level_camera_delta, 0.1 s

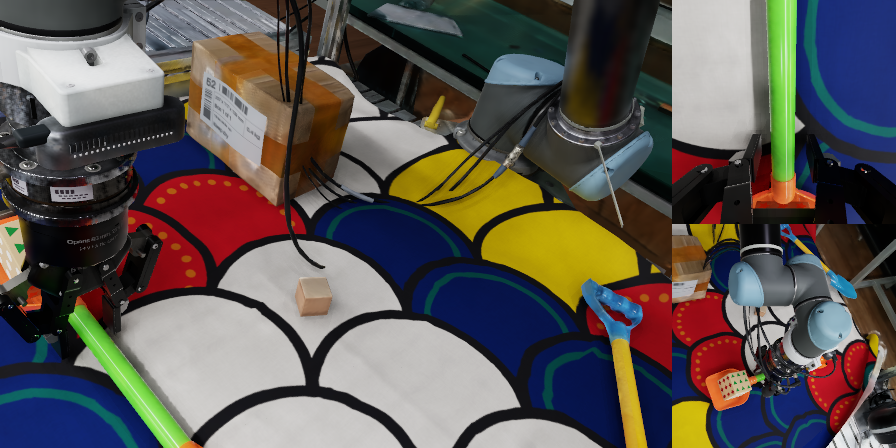R -138 437 337, 0 100 0, -70 0 -72, 44. Camera 455, 13 61 78, 98 -21 0

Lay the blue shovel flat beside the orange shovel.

R500488500500500500509
